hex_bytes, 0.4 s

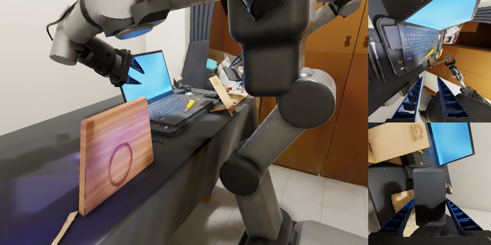R 257 253 1261, -79 58 19, -43 -75 50, 78. L -154 186 864, 50 53 68, 20 -84 50, 35. Camera 402, 0 38 92, 100 0 0

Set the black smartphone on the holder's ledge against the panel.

9CC6B576D7BE85F7045B4800800800800800800A50
